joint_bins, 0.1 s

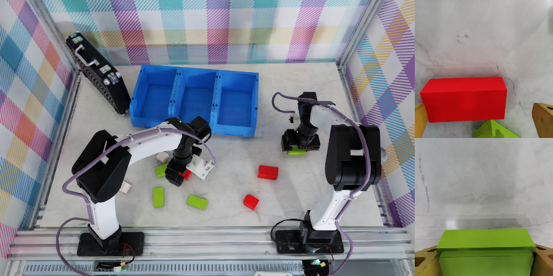R joints -2 103 64 -50 0 -2, 311 -314 29, 2 0 -100, 0 -100 0, 63. L joints -43 107 72 -56 0 75, 236 82 35, -3 3 -100, -88 47 4, 87. Camera -165 -12 950, 50 1 -87, -1 -100 -2

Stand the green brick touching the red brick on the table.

128 128 128 128 128 128 58 128 129 127 130 128 128 233
